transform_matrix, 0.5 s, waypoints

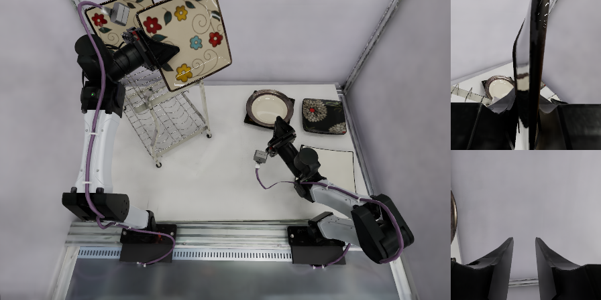R 339 -152 260, 84 54 10, -13 2 99, 28. L 386 169 531, 68 -72 10, -69 -59 42, 13. Camera -171 15 969, 49 1 -87, 2 -100 -1
right matrix: -0.532 -0.132 0.836 0.339 0.842 0.022 0.539 -0.152 -0.090 0.991 0.099 0.260; gripper: 0.028
left matrix: 0.244 -0.688 0.684 0.386 0.354 -0.593 -0.723 0.169 0.903 0.418 0.099 0.531; gripper: 0.013

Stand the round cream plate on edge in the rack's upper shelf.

right matrix: -0.507 0.228 0.831 0.386 0.862 0.160 0.482 -0.186 -0.023 0.960 -0.277 0.163; gripper: 0.026
left matrix: 0.127 -0.752 0.646 0.413 0.295 -0.593 -0.749 0.221 0.947 0.286 0.146 0.552; gripper: 0.000
